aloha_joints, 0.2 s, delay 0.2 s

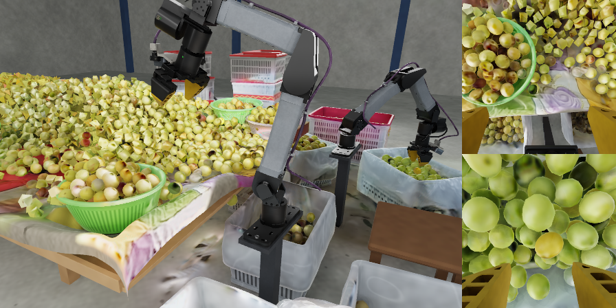R joints -128 141 90 -40 0 16, -260 -684 259, 0 1 -100, -59 81 0, 55. L joints 14 77 98 -84 6 12, 271 396 670, 47 0 -88, 0 -100 0, 93. Camera -302 1019 823, 51 -79 -34, -84 -54 0
[0.237, 1.339, 1.702, -1.460, 0.111, 0.206, 1.00, -2.233, 2.458, 1.572, -0.694, 0.000, 0.278, 0.59]

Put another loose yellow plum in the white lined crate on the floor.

[0.237, 1.339, 1.702, -1.460, 0.111, 0.206, 1.00, -2.084, 2.008, 1.452, -0.973, 0.003, 0.177, 0.59]
